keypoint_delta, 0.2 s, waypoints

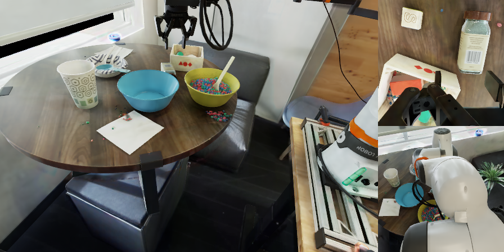R -28 249 718, 1 100 0, -95 1 -32, 59. Camera 359, 6 65 76, 100 -9 0

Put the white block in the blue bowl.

R536491592496494517545504496
